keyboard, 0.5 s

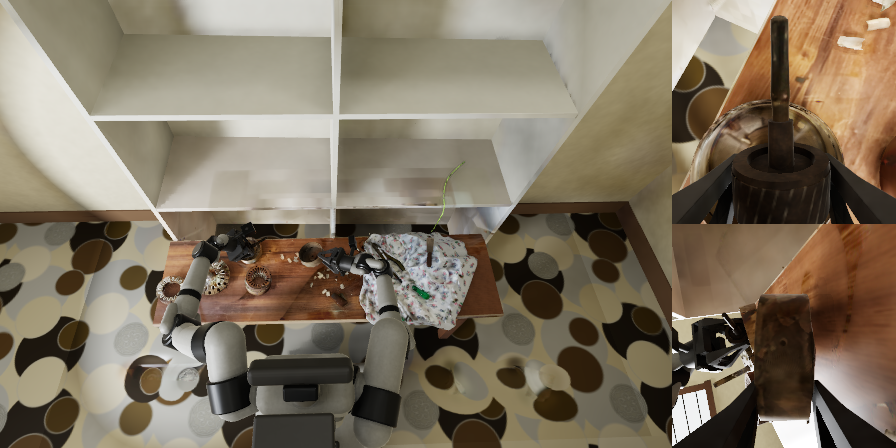R -33 1291 622, -86 34 38, 31 94 -15, 33. L -309 1292 656, 50 83 24, 45 -1 -89, 51. Camera 1342, 1 86 51, 100 -1 0

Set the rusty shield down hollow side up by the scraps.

R> f5 s1 z24 L> f4 z15
